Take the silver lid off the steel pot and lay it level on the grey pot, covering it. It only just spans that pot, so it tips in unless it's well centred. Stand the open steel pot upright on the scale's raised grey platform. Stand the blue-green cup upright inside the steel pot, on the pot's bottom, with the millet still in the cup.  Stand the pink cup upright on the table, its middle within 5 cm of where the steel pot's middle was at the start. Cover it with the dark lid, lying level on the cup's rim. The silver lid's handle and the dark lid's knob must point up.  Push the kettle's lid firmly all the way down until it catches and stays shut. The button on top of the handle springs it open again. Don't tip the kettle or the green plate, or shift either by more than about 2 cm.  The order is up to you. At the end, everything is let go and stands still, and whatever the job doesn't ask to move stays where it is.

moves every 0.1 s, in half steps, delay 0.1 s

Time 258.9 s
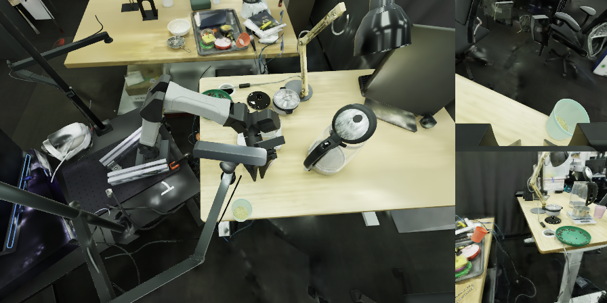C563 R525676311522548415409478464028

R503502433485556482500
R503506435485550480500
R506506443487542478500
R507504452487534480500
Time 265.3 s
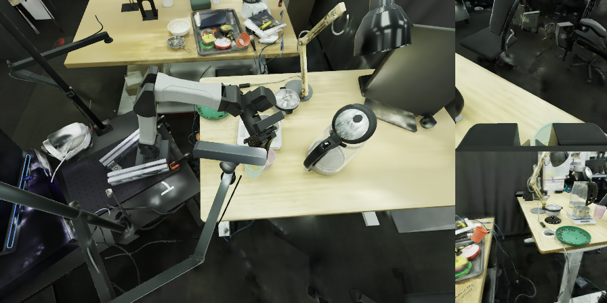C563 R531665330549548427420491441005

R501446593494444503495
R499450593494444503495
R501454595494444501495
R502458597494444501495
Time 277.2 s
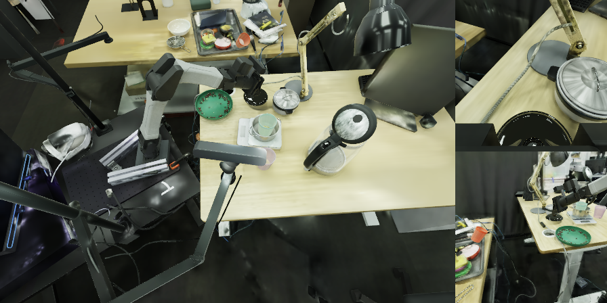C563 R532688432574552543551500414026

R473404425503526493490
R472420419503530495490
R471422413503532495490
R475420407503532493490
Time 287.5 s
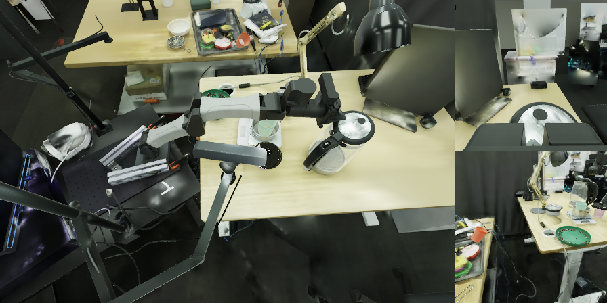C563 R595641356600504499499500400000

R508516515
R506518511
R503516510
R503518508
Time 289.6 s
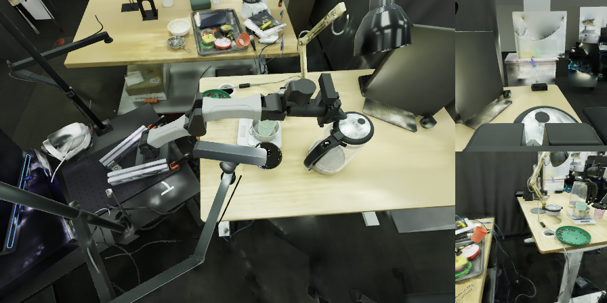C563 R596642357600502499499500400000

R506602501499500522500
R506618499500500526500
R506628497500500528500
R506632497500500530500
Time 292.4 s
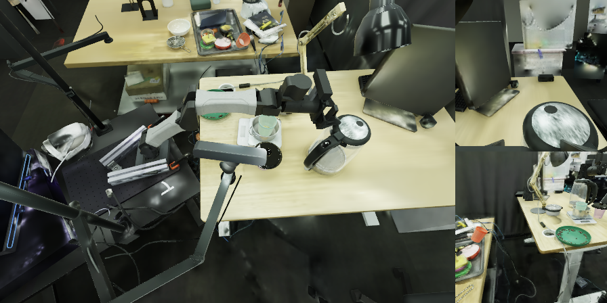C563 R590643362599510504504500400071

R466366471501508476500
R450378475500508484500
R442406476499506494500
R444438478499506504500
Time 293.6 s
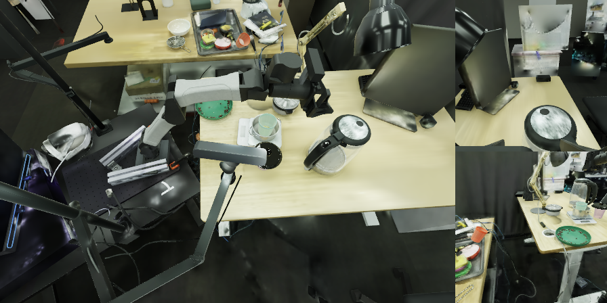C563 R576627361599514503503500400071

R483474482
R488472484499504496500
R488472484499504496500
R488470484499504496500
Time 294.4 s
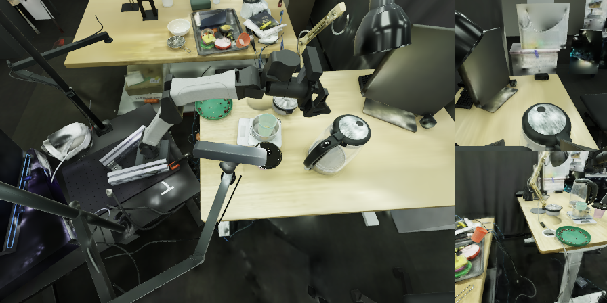C563 R574624359599514501501500400071

R504500497
R506506499
R504506501
R504506501
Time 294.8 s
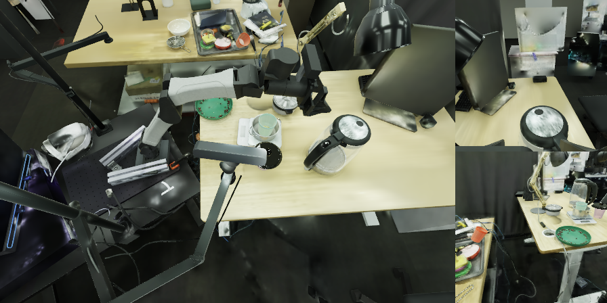C563 R574623358599513500500500400071

R504508501
R504510501
R504510501
R504510501
R504508501
R504508501
R502508502
R502508502
R502508502
R502508502
R502508502
R502508502
R502508502
R502508502
R502508502
R502508502
R502508500
R502508500
R502508500
R502508502
R502508500
R502508500
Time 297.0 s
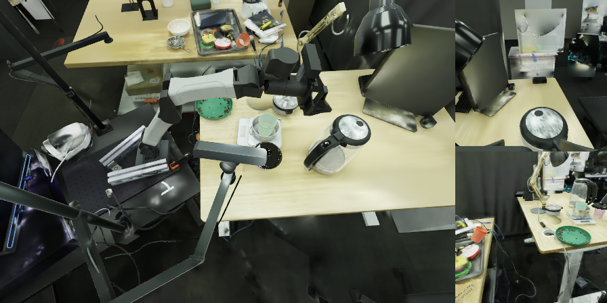C563 R574623358599513500500500400071

R502506500
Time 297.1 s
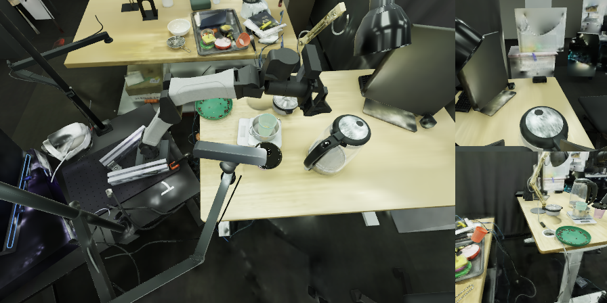C563 R574623358599513500500500400071

done
